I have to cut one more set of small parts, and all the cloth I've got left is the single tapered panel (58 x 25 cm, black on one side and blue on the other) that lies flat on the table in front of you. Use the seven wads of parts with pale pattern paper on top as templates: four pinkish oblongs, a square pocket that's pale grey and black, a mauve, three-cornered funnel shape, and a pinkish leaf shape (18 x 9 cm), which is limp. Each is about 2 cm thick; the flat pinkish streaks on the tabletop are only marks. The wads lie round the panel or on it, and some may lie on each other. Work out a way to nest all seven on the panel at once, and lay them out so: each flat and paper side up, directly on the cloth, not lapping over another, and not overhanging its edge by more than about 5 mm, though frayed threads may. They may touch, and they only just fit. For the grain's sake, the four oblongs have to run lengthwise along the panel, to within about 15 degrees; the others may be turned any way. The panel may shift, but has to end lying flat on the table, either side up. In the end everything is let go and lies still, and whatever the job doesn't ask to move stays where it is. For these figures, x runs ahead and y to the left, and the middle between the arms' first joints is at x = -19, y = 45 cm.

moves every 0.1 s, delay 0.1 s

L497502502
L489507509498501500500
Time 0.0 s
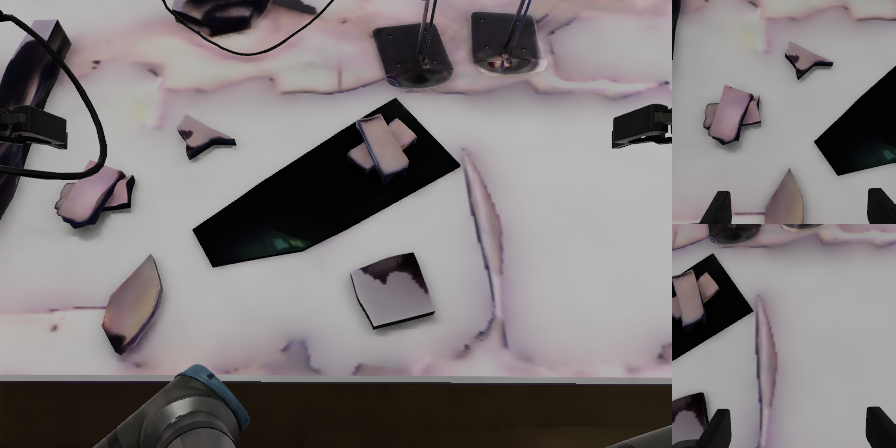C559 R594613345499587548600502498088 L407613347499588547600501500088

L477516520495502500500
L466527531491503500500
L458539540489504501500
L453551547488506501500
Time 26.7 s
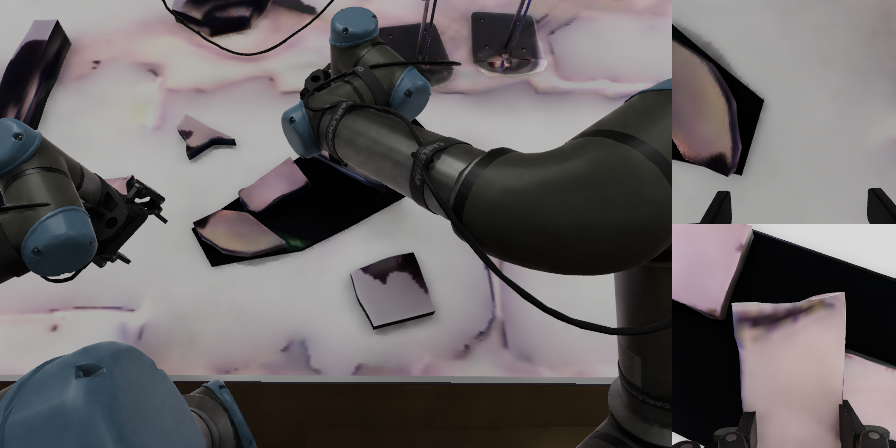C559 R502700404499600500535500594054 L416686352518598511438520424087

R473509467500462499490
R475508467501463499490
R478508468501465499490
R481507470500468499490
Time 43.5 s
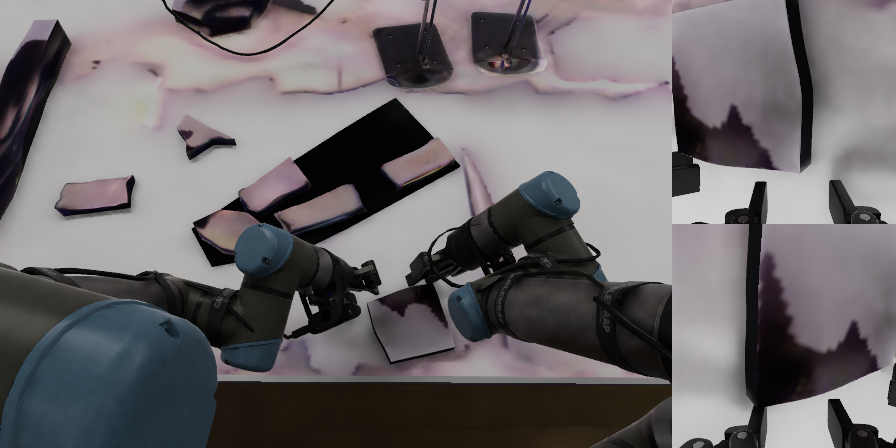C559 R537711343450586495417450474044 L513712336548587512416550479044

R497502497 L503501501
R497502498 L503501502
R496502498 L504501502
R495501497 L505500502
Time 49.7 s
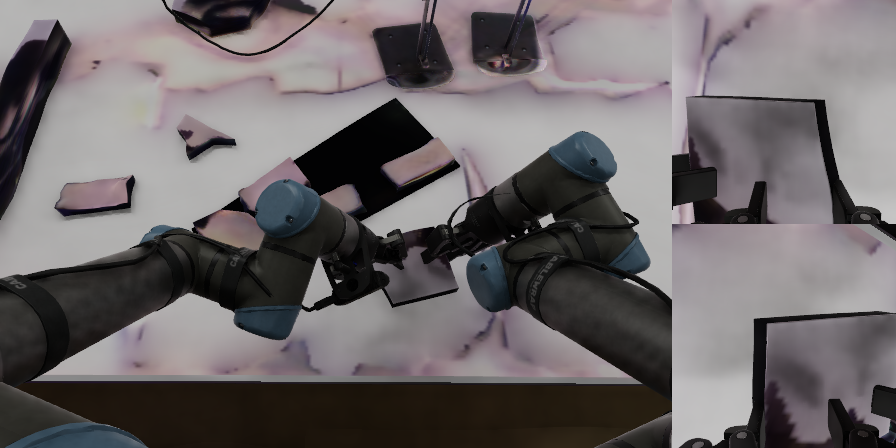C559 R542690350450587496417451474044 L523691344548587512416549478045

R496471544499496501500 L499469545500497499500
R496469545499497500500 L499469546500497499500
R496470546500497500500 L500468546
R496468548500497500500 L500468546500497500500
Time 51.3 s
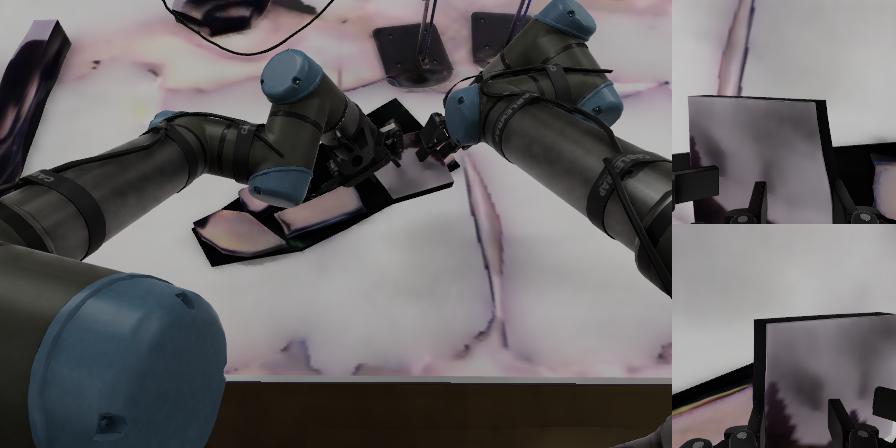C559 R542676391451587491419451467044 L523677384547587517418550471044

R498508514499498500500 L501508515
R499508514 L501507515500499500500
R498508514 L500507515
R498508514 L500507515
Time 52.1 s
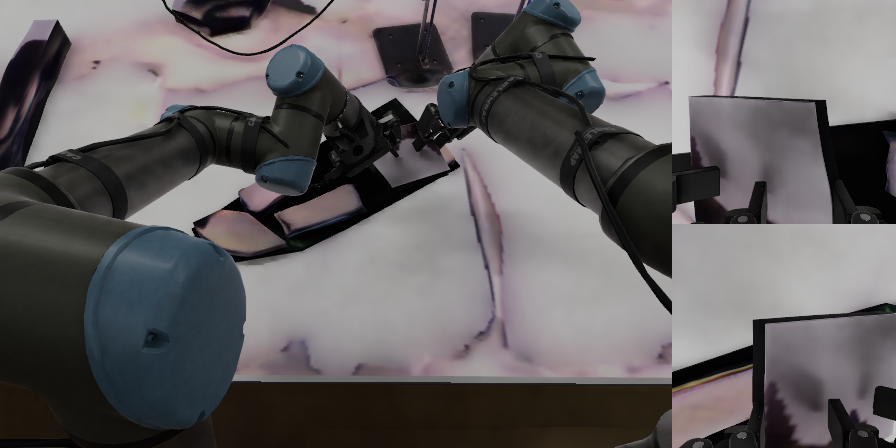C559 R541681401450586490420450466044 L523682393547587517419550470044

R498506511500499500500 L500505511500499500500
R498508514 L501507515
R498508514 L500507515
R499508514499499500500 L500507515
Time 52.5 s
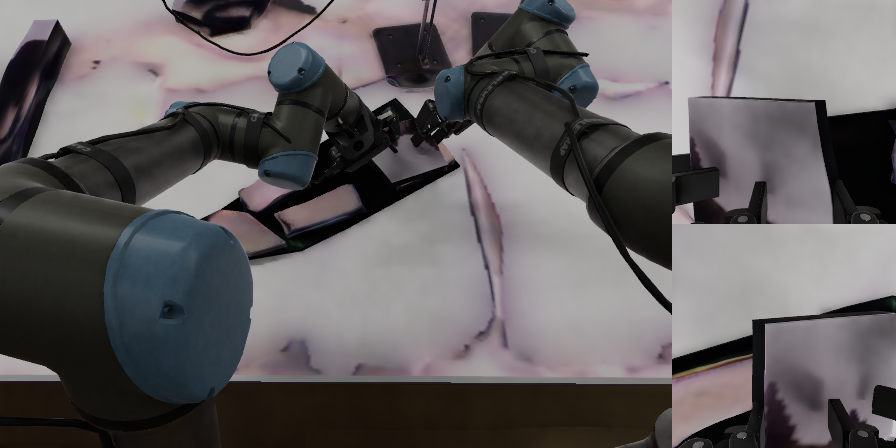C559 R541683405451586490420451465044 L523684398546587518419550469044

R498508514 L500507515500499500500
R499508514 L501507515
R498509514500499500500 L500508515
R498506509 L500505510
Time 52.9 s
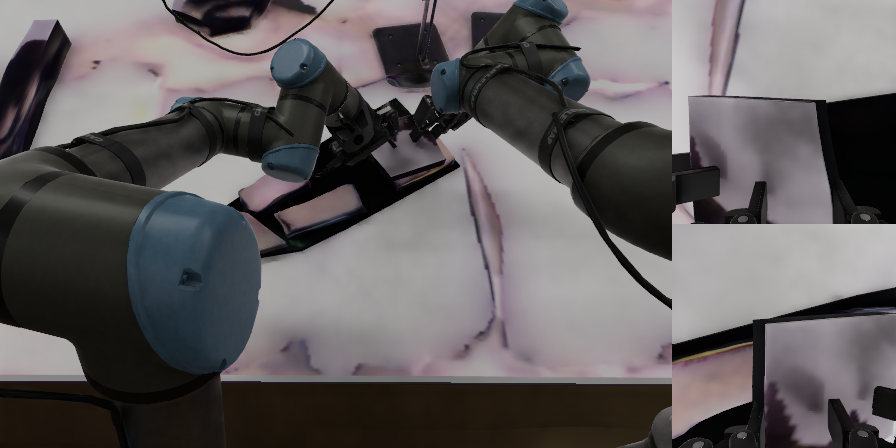C559 R541686411451586489421450464044 L523687403546587518419549468044

R498506509 L500505510500499500500
R499506510 L501505511
R499508515500499500500 L500507515
R498508514 L500507515500499499500
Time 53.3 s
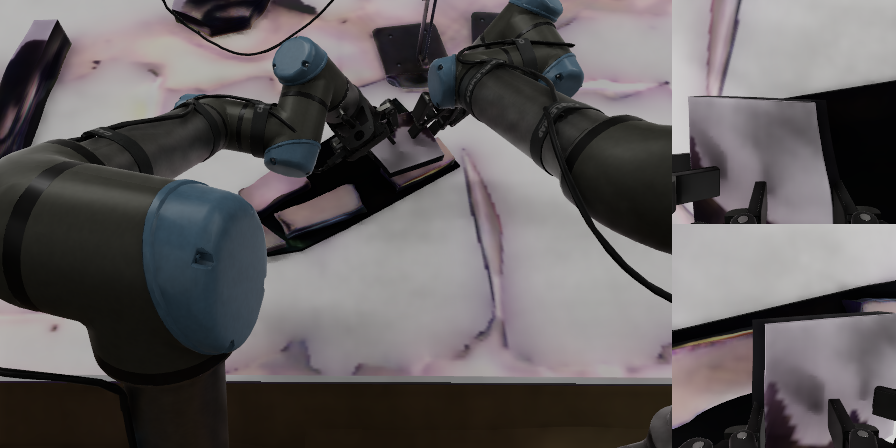C559 R541687415451587489421451464044 L523688407546587518420549467044

R498508514499498500500 L500508515
R499508514 L500508515
R498508514 L500507515501499500500
R498509514 L500507515
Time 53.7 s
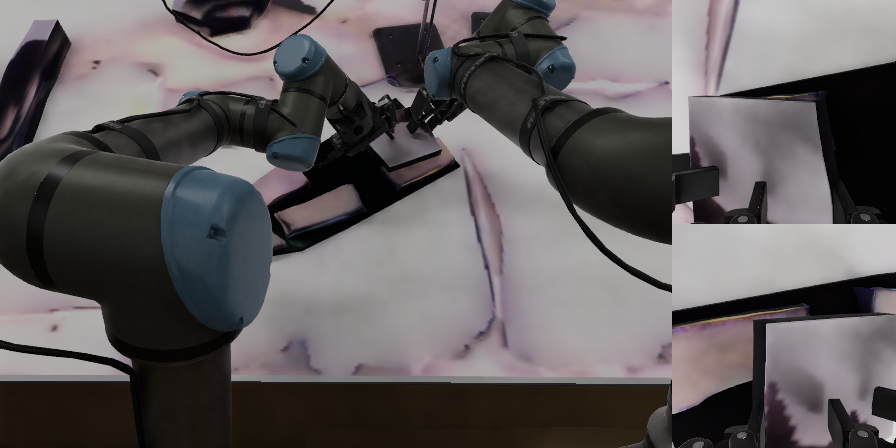C559 R541690420451587487422451463044 L523691412546587519420550466044

R498506509 L500505510
R499506509500499500500 L501505510
R499506510 L500506511500499500500
R498509514 L500508515
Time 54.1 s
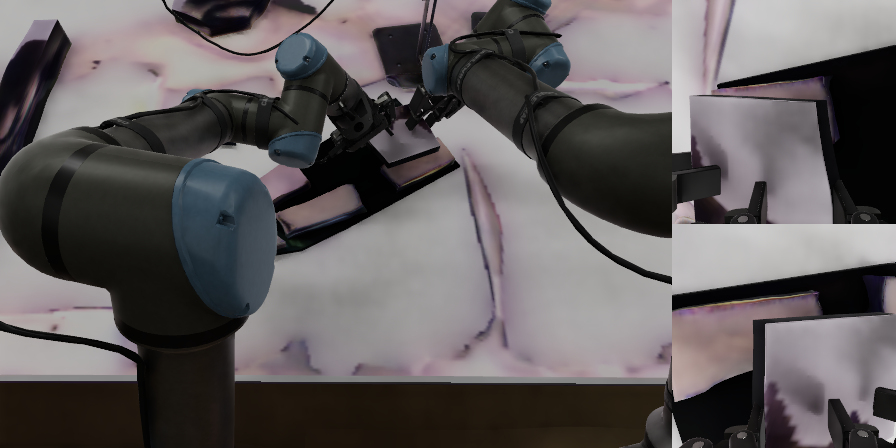C559 R541692424452587487422451462044 L523693416546587520420550466044

R498509514500499501500 L500508515
R498509514 L500508515
R498508514499498500500 L500508514500499500500
R498508514 L500508514
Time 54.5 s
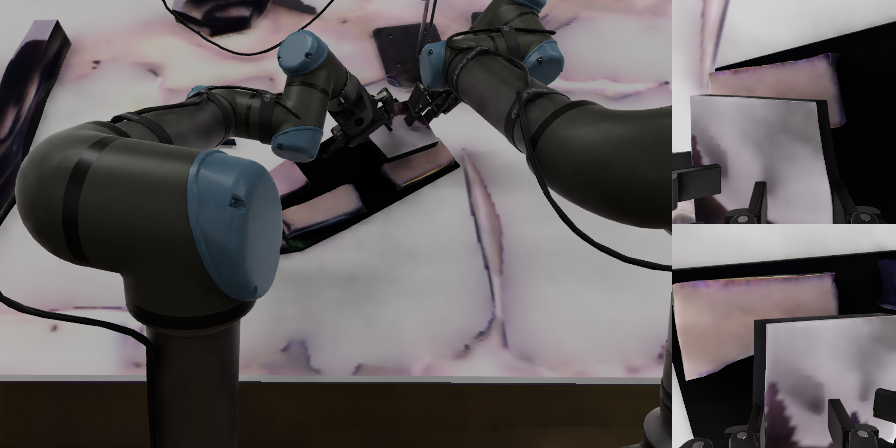C559 R541695430451586487423450461044 L523695421546587520421550465044

R498508514 L500508515
R499506509 L500505510
R499506509 L500505510499499500500
R499507511500499501500 L501506510
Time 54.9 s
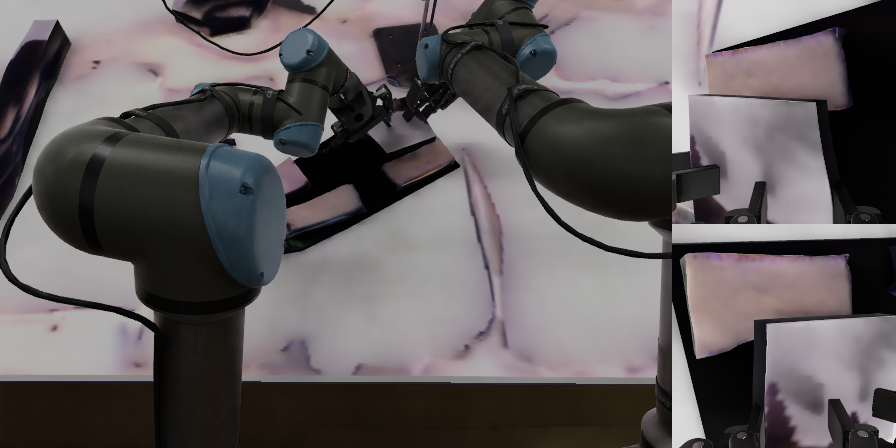C559 R541696434452587486423451461044 L523697425545587521421550464044

R498509514 L500508514
R498509514 L500509514500499500500
R498508514500499500500 L500508515
R498508514 L500508515
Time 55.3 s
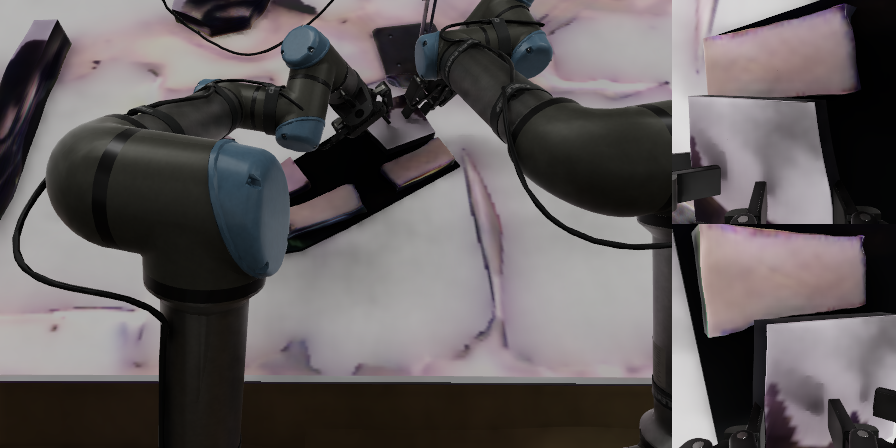C559 R541699439451586486423450460044 L523700431545587521422550463044

R498509514 L500508514500499500500
R498509514499499500500 L500508514
R499507509 L500506510
R499510503 L500509505
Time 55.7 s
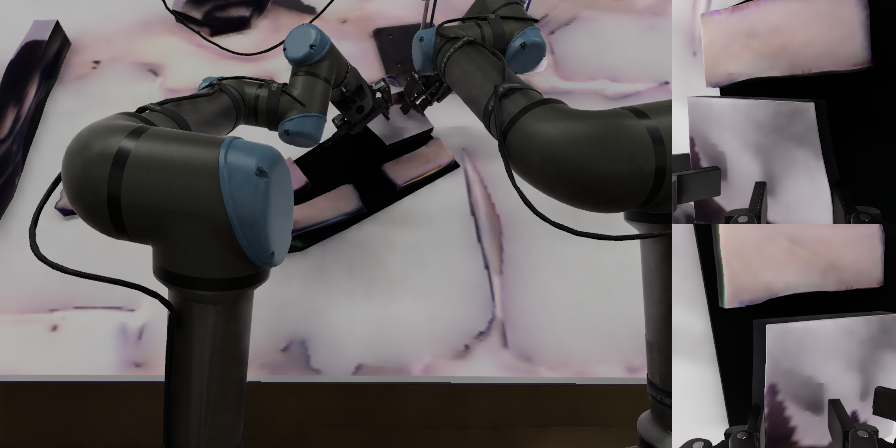C559 R541701445452586485424450459044 L523702436545587521422550462044

R499514499 L500514500
R499519499 L500517500
R499519499 L501518500
R499515498 L501514500
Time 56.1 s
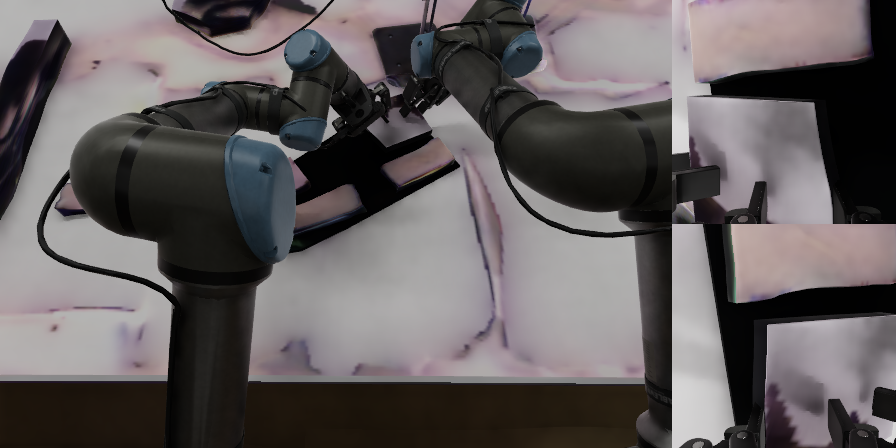C559 R541706445452586485424450458044 L523707436545587521422550462044

R499511498 L501511500
R499509498 L500508499
R502507501 L497506498
R505505502 L495504496
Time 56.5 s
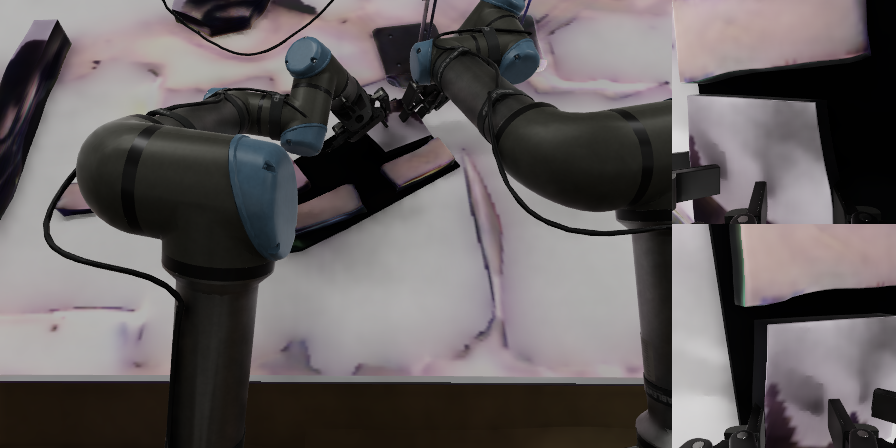C559 R541709445452586485424450459044 L522710435545587521422550462044

R506502503 L493501496
R506500502 L495497497
R504484502 L496480498
R504468502 L497465498
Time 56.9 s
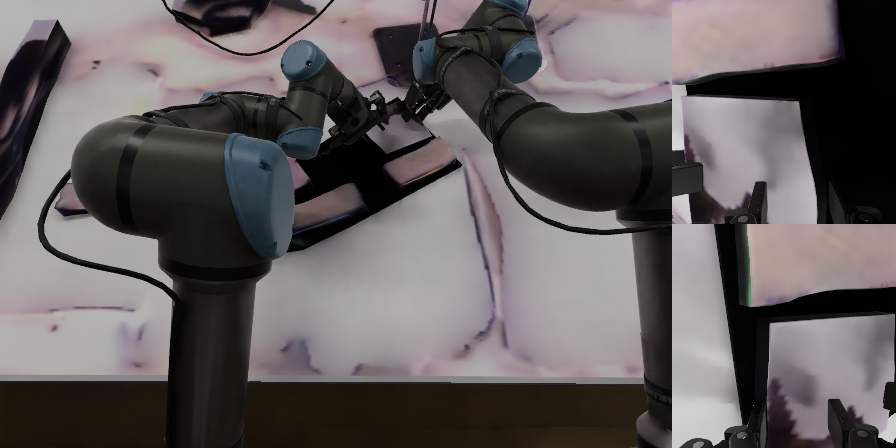C559 R543708445452586485424450459044 L521709434545587521422550462044

R516458486500500500540 L476457500497495505540
R529460469501500500540 L456461502493491509540
R538463457500500500540 L441463503490488513540
R537463458500500500530 L443462503490489513530
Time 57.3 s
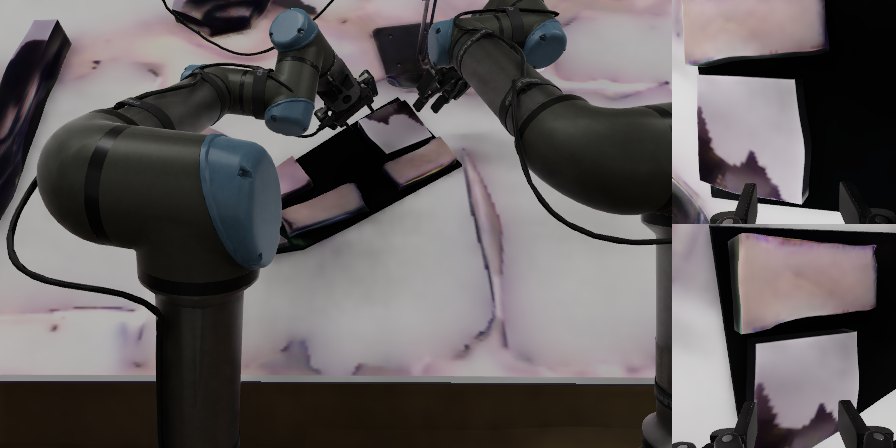C559 R553692435452586485424450459075 L505693435532593517421536450075

R537463458500500500519 L443462503490489513518
R537464457500500500507 L442462503491489513506
R537464457 L442463503491489513500
R537464457 L442463502490489513500
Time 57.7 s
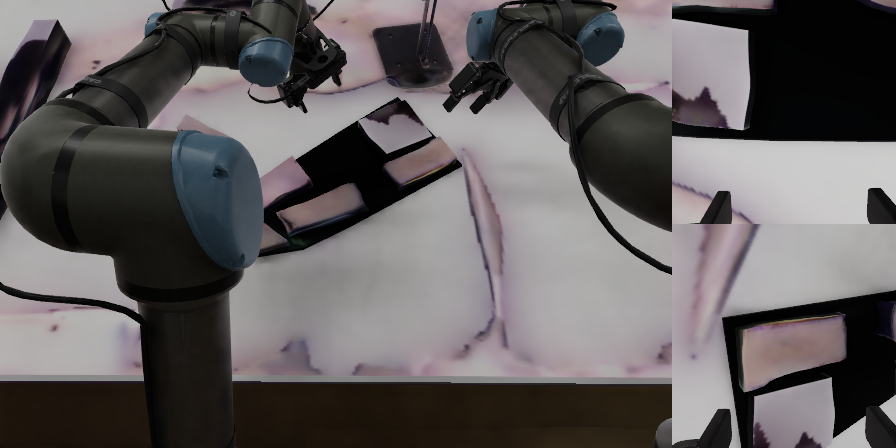C559 R564680421452586485424450459087 L487681436516598510424519438087

R537464457 L443463502490488512500
R537464457 L442464502490488512500
R524477473 L464479502494493508500
R510491488 L484492501497497504500
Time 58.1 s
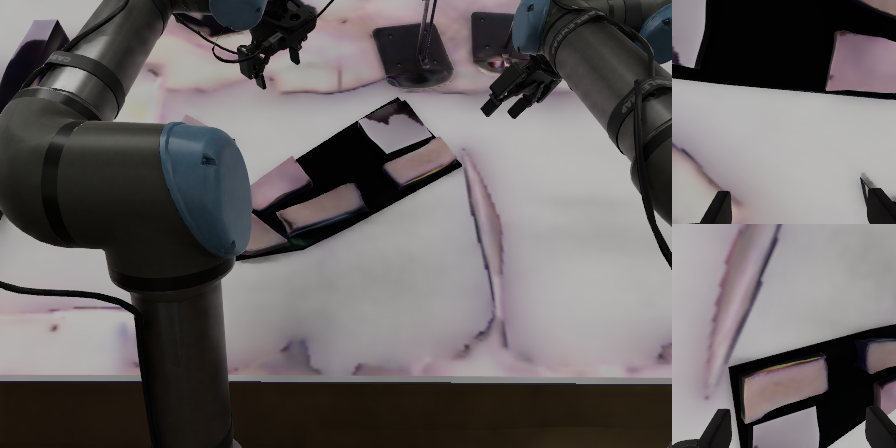C559 R577667406452586485424450459087 L467668438500600500432500427087

L500503500
L501502500
hold
hold
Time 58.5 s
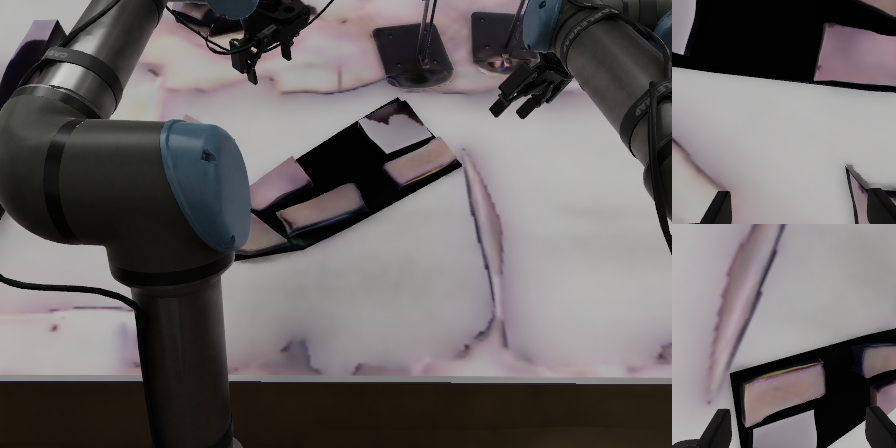C559 R576668406452586485424450459087 L467669438500600500432500427087

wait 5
L484511504
L444538512
L395570515
L365589509
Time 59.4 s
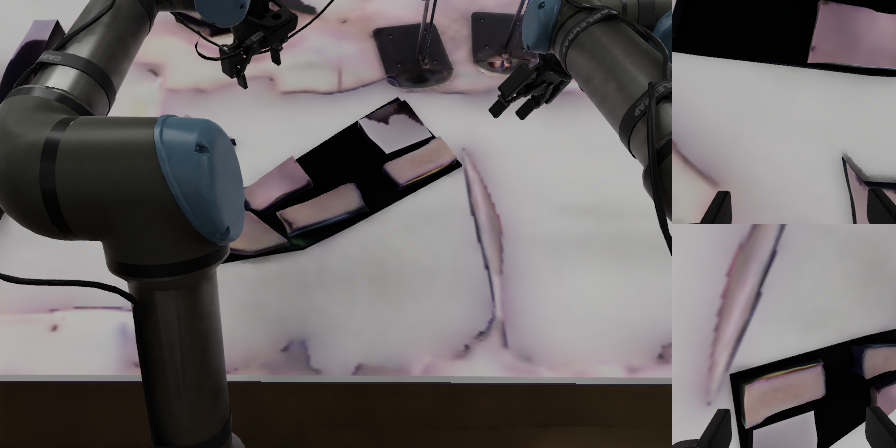C559 R576668406452586485424450459087 L443685442500600500432500427087

L410559501
L423550494
L446535493
L455529493
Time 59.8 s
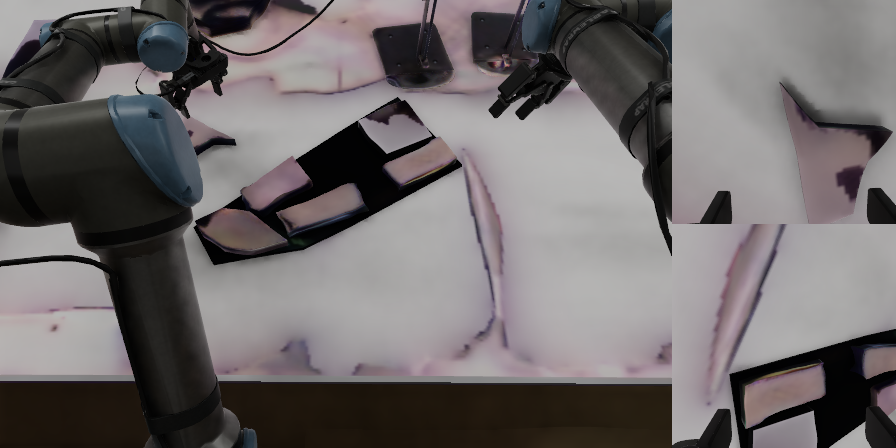C559 R576668406452586485424450459087 L416702442500600500432500427087

L490508498
hold
hold
hold
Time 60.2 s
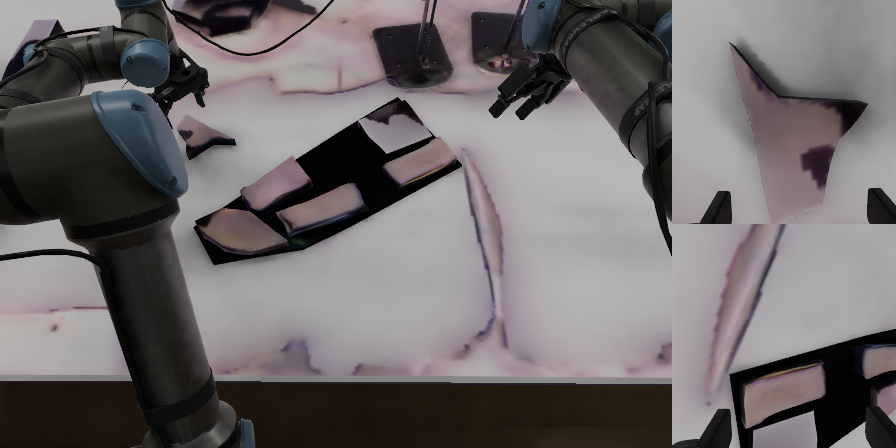C559 R576668406452586485424450459087 L414704442500600500432500427087

hold
L500506500
L500512499
L500517499
L500517499
L500517500
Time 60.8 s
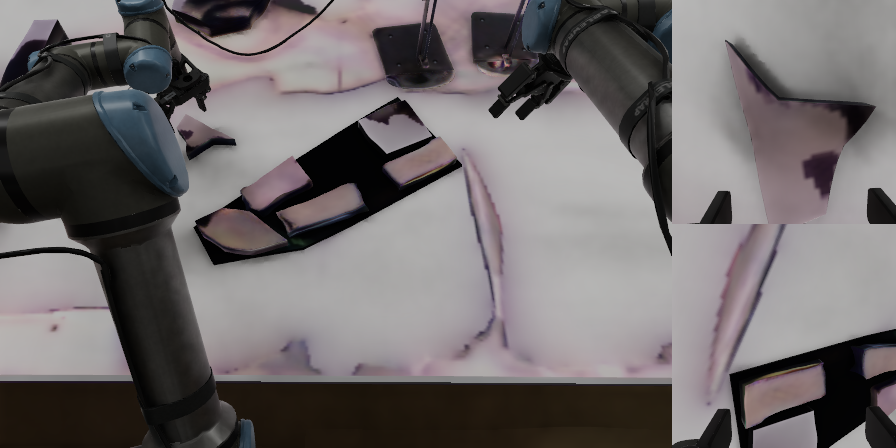C559 R576668406452586485424450459087 L414709442500600500432500427087

L500517499
L500516500
L500513499
L500510500
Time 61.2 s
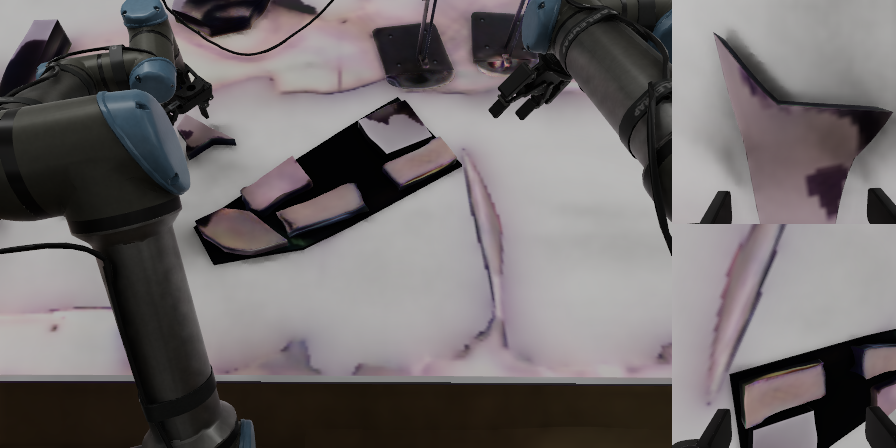C559 R576668406452586485424450459087 L414714442500600500432500427087

L500506499500500500460
L500504500500500500460
L500501499500500500460
L500500500500500500460
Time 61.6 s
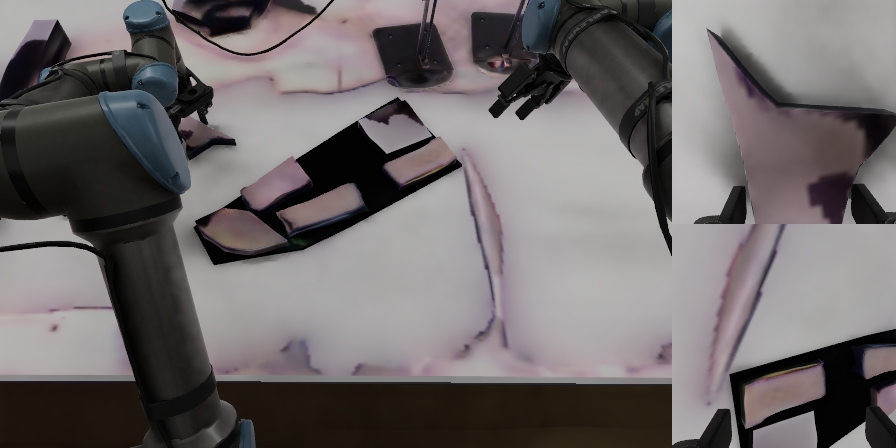C559 R576668406452586485424450459087 L414716442500600500432500427056

L500499500500500500460
L500498500500500500460
L500485500500500500460
L500472500500500500460
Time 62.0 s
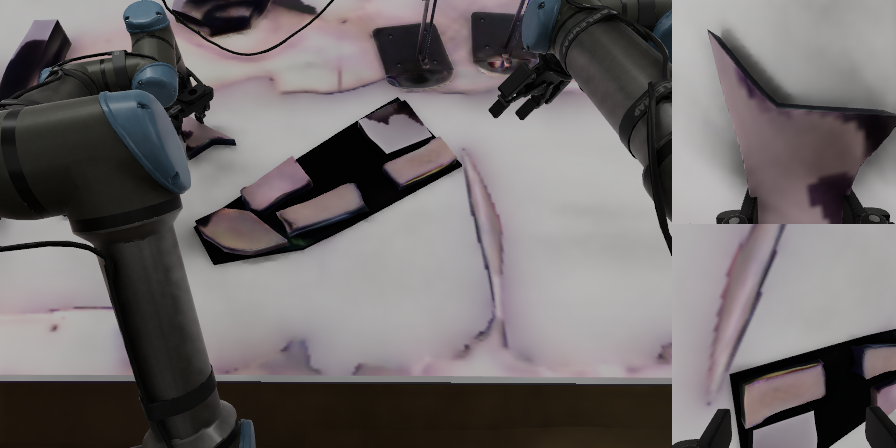C559 R576668406452586485424450459087 L414716441500600499432500427052

L508462499500505500490
L516462497501509500490
L522463495501512500490
L522463495501511500490
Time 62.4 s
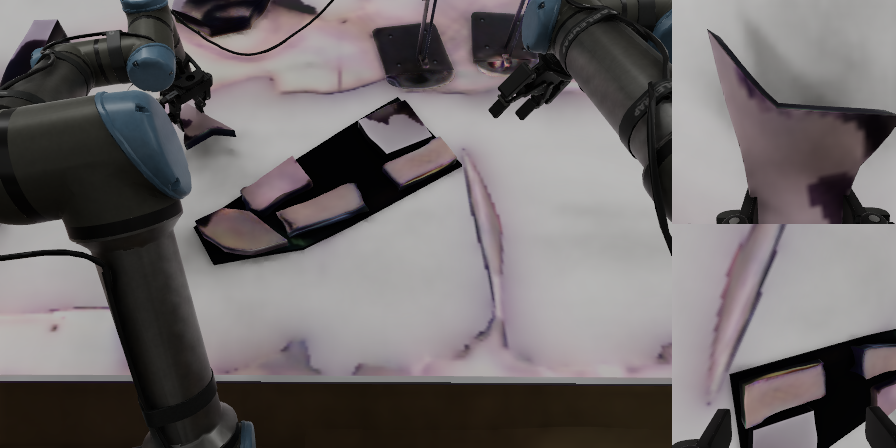C559 R576668406452586485424450459087 L418703440500600500426500433052

L514476496500507500490
L506487499500503500490
L500497500
L500497501
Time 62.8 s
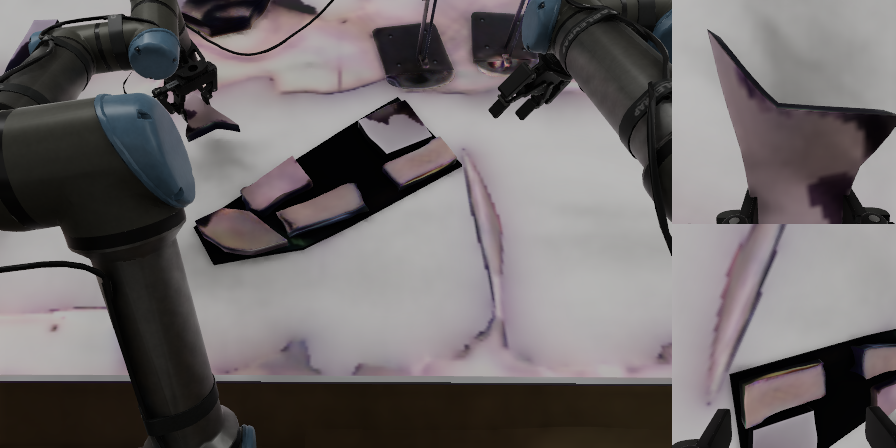C559 R576668406452586485424450459087 L422697439500600500422500438052

hold
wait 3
L513500500500504500490
L549503499500514500490
L598506495500529500490
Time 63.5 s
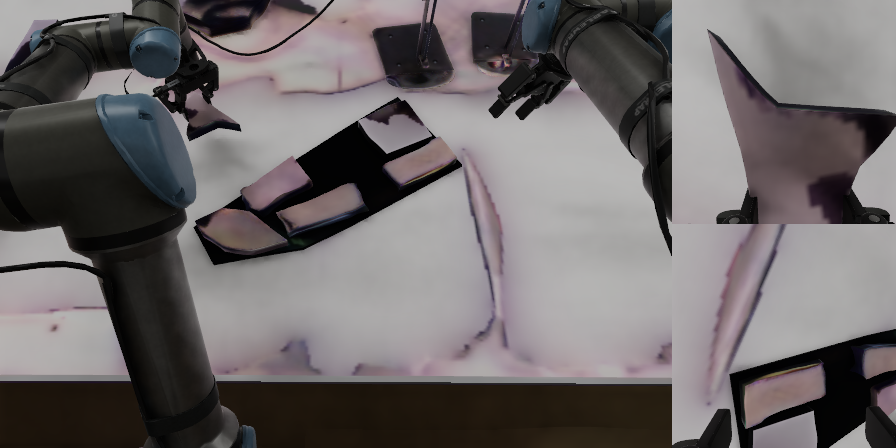C559 R576668406452586485424450459087 L432697439500600500416500446052

L639509485500541500490
L661511472500548500490
L606508477500532500490
L602508469500531500490
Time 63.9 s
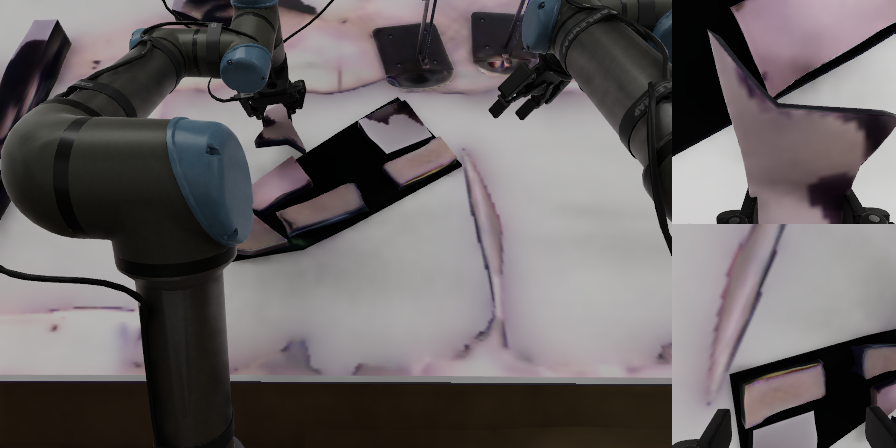C559 R576668406452586485424450459087 L478700430500600500400500491052

L603509460500533500490
L622510448500539500490
L576507463500525500490
L533503482500511500490
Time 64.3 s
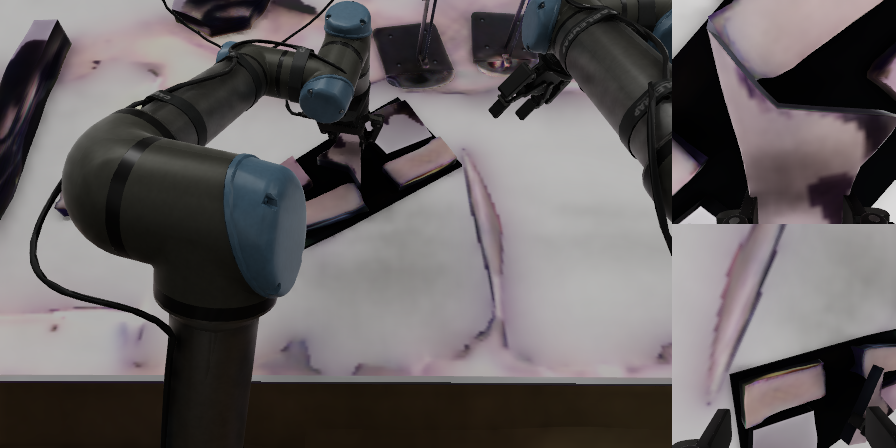C559 R576668406452586485424450459087 L512703414500600500404500530052

L508501496
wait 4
L500507500
L500513500
L500518499
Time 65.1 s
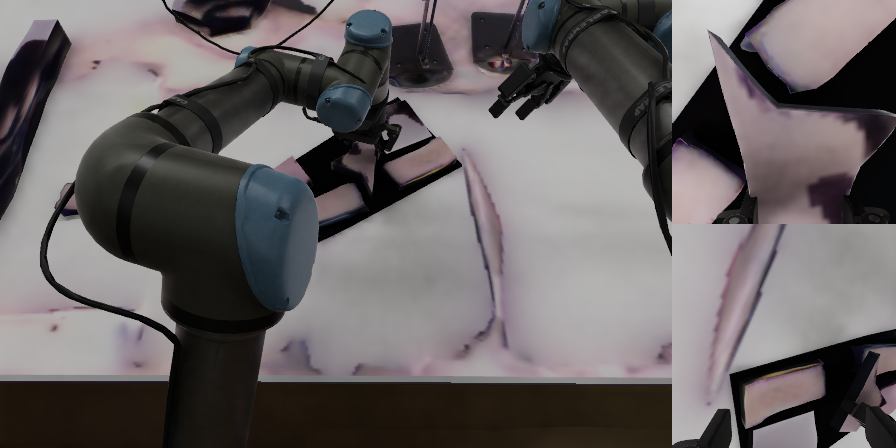C559 R576668406452586485424450459087 L514704413500600500405500532052

L500518499
L500512499
L500513499
L500514499
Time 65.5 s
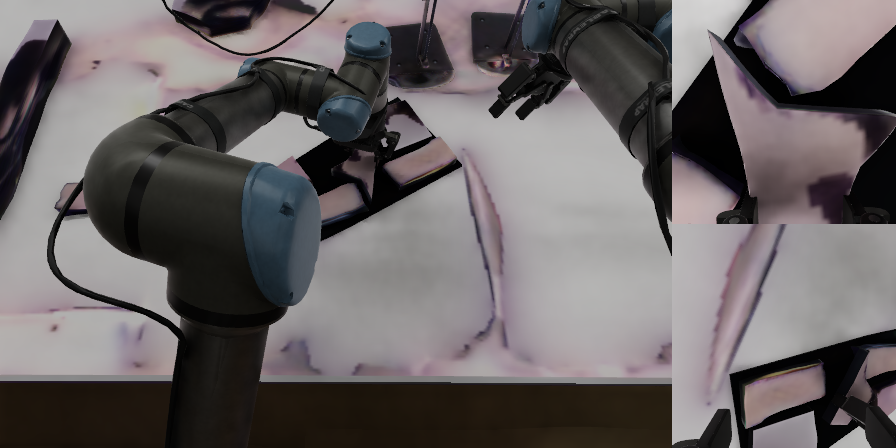C559 R576668406452586485424450459087 L514709413500600500405500532052

L500516499
L500512499
L500510499
L500508499500500500514
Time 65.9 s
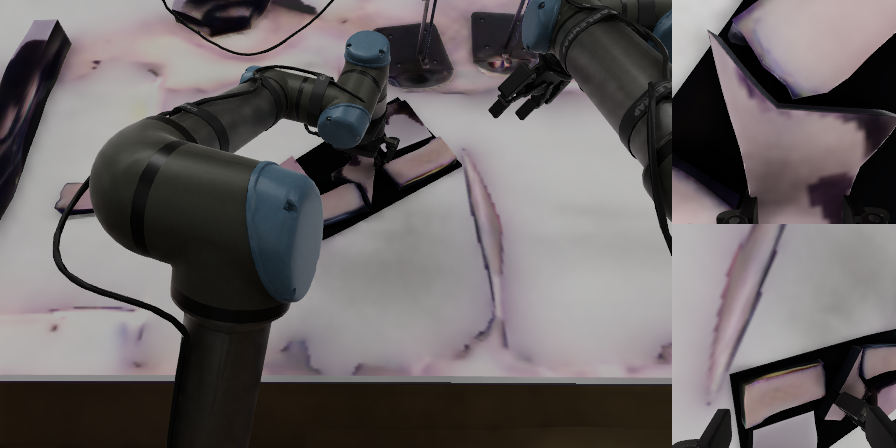C559 R576668406452586485424450459087 L514713413500600500405500532052

L500506499500500500509
L500502499499500500509
L500500499
L500483500
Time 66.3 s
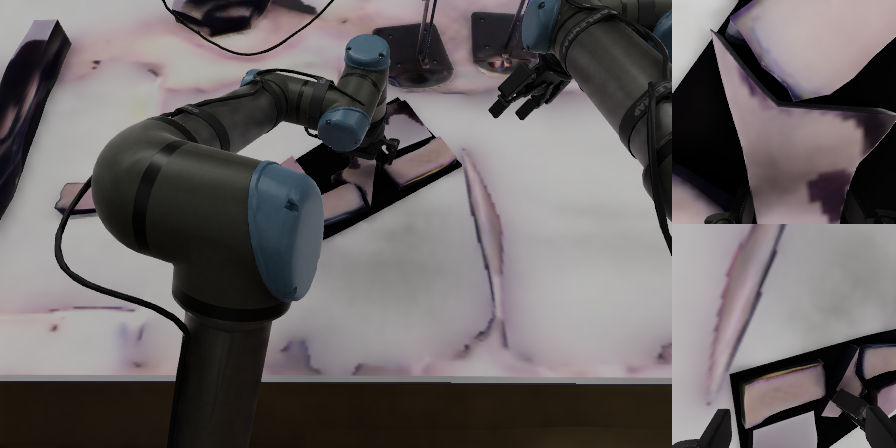C559 R576668406452586485424450459087 L514714413500600500405500532061

L500467500
L483452498501492500527
L466452495501483500527
L469469496500485500526
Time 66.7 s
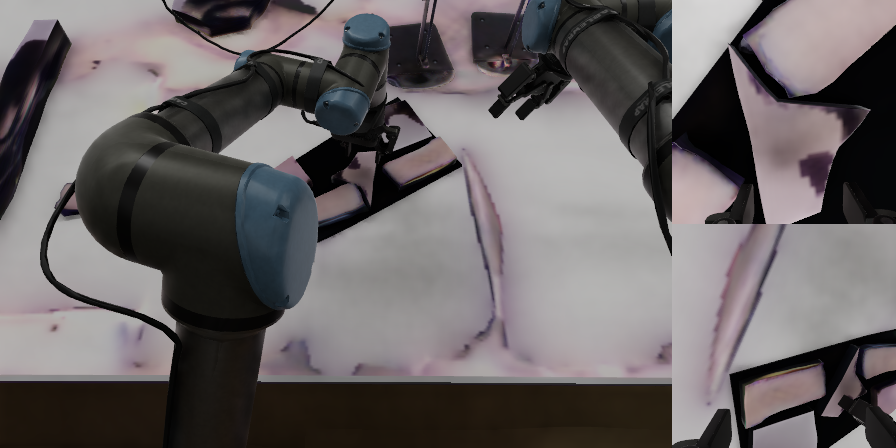C559 R576668406452586485424450459087 L507699412500600500402500520080

L487487499500494500514
hold
hold
hold
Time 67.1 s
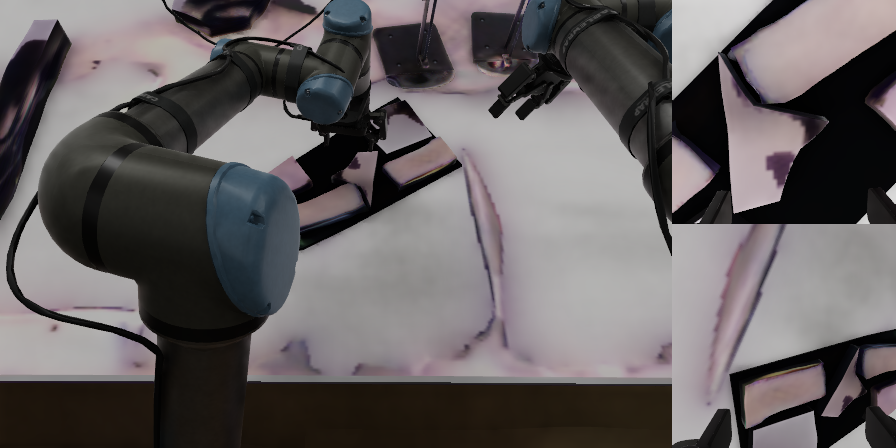C559 R576668406452586485424450459087 L506697412500600500402500518088

hold
L493501501500497500500
L475502506500491500500
L447503513500481500500
L418503517500471500500
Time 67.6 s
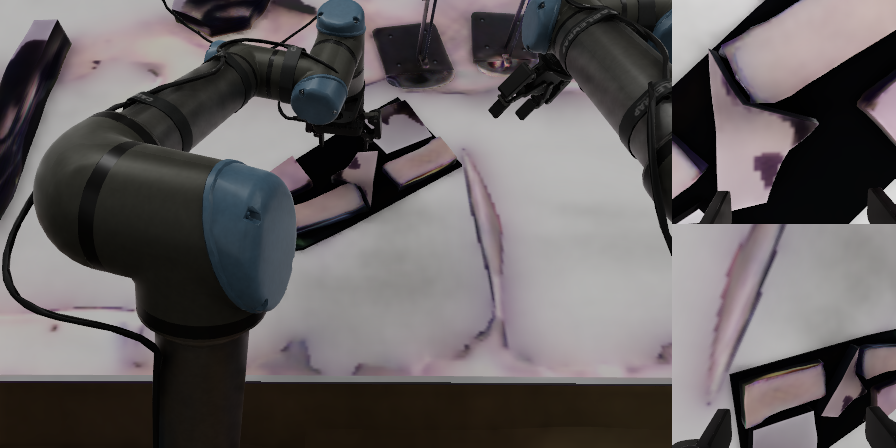C559 R576668406452586485424450459087 L498698414500600500400500508088

L395504516500462500500
L377504511500455500500
L366505503500451500500
L359506493500448500500
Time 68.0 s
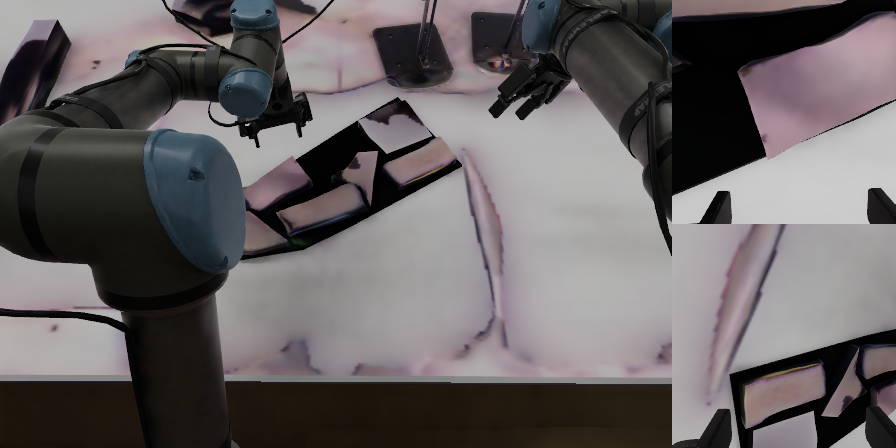C559 R576668406452586485424450459087 L449700420500600499414500448088

L358507481500447500500
L362506470500446501500
L372506461500448501500
L386505456500452501500
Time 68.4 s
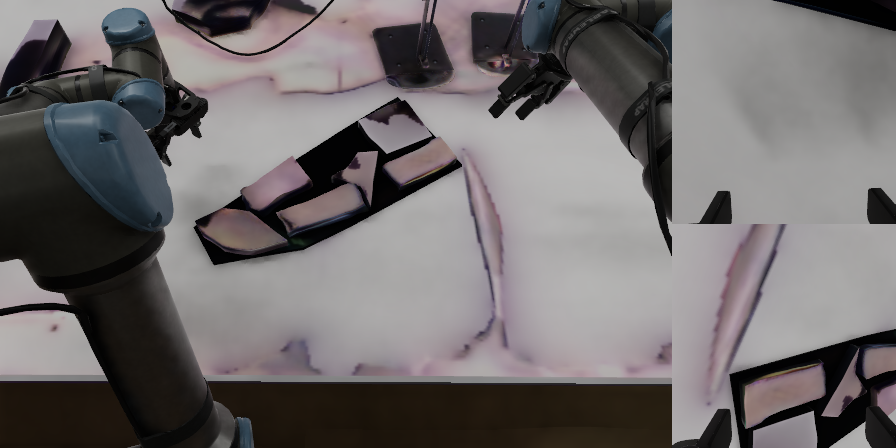C559 R576668406452586485424450459087 L400703411500600499465499406088

L402505455501457500500
L421504458501464500500
L442503466501473500500
L466501478500484500500
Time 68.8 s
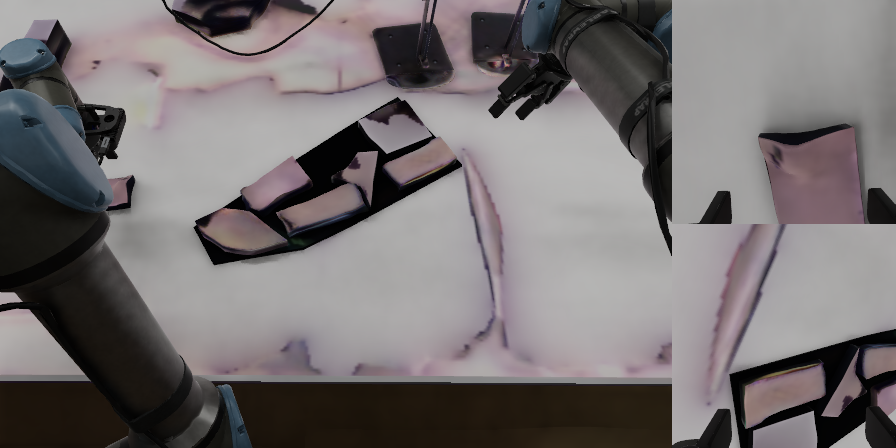C559 R576668406452586485424450459087 L373705398500600500505500400088

L485500491500493500500
L496499498
hold
hold
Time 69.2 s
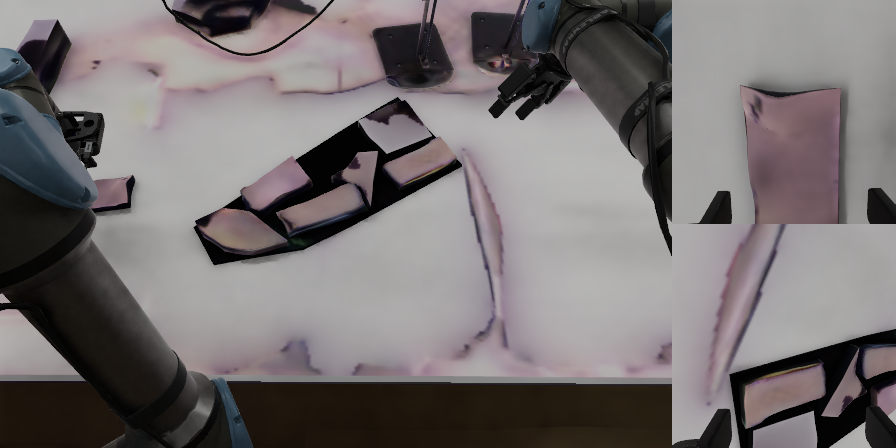C559 R576668406452586485424450459087 L370706396500600500511500401088

hold
L500505500
L500511500
L500517500
L501519500
L501512500
L501512499
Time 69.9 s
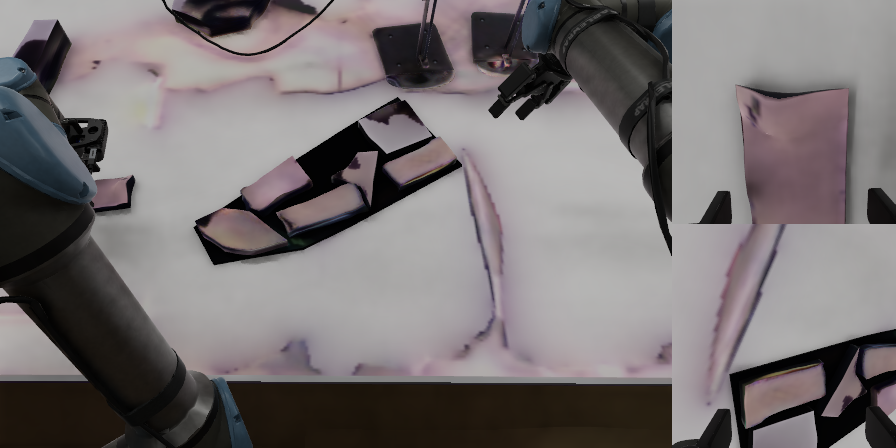C559 R576668406452586485424450459087 L370711396500600500511500401088

L501513499
L501517500
L500514500
L500512500
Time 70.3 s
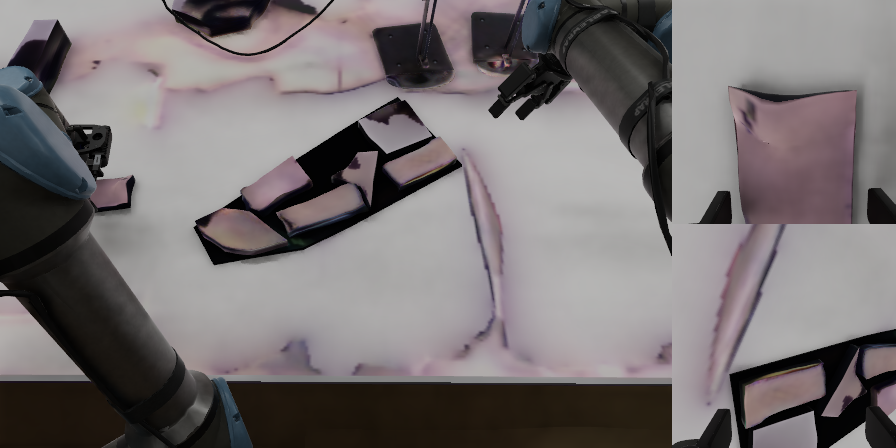C559 R576668406452586485424450459087 L370715396500600500511500401088

L501508499500500500460
L501505500500500500460
L501502500500500500460
L500501500500500500460
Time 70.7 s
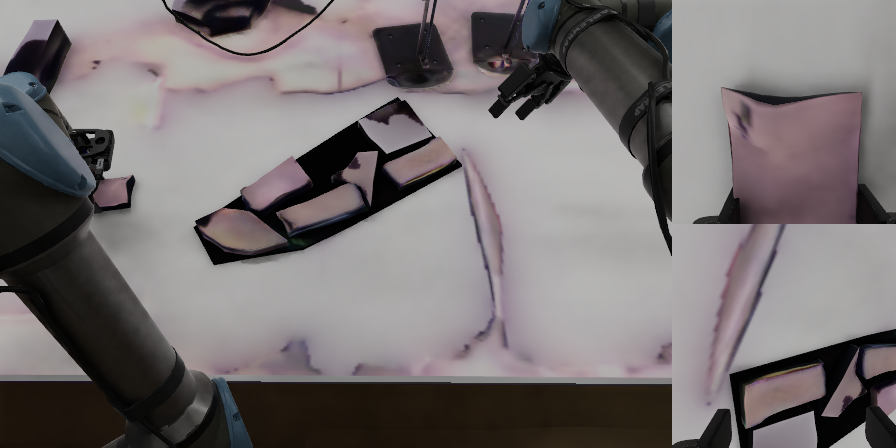C559 R576668406452586485424450459087 L370716396500600500511500401070

L500487500500500500460
L500474500500500500460
L508466503500496500460
L516468505500492500490
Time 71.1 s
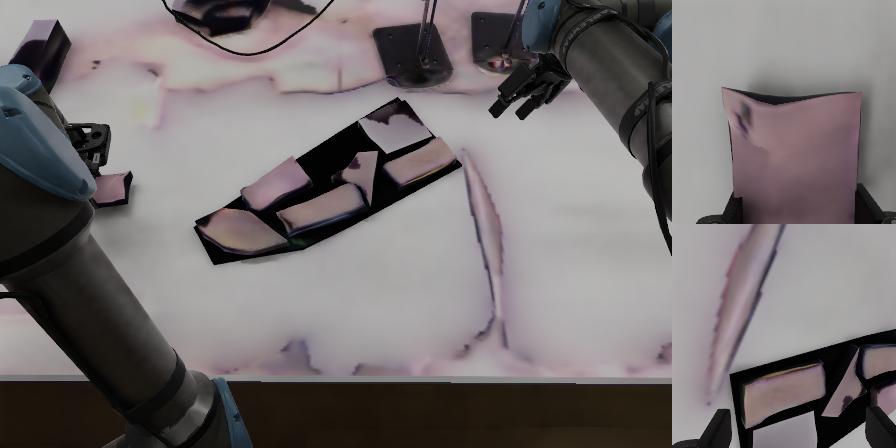C559 R576668406452586485424450459087 L370709396500600500512500401069

L523470507500489500490
L523470507500488500490
L515481505500493501490
L506492502500497501490
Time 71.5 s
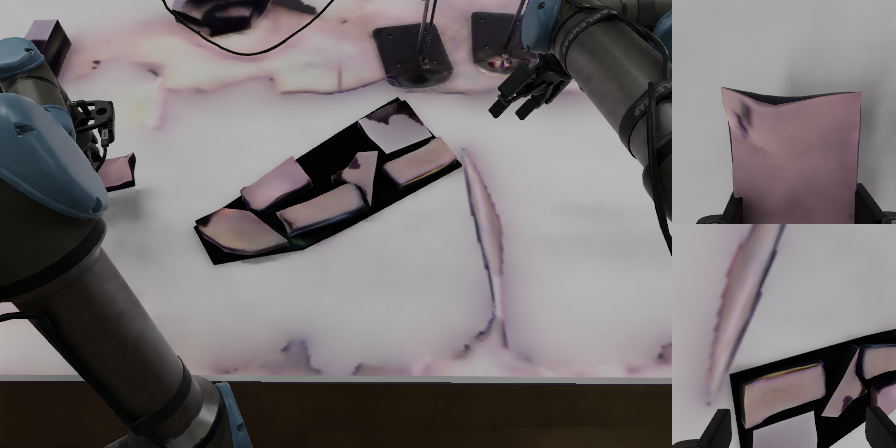C559 R576668406452586485424450459087 L378700398500600500526500403069

hold
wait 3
L504500503
L515500512500498500490
L533500525500497499490
